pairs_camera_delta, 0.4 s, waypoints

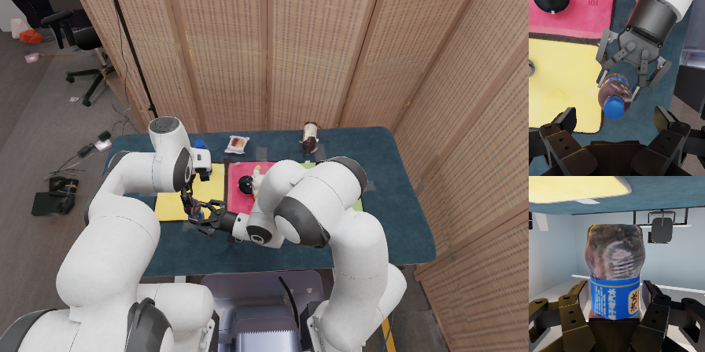R -247 132 1076, -95 -26 16, -30 79 -53, 57. L -242 56 967, -2 54 84, 16 83 -53, 85. Camera 1120, 2 -55 -83

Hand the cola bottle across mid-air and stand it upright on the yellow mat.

R: position x=-1 y=-1 z=-5 rotation rx=+0.2 ry=-0.4 rz=-0.3 grip=-40 | L: position x=+1 y=+1 z=-1 rotation rx=-0.3 ry=+0.2 rz=+0.1
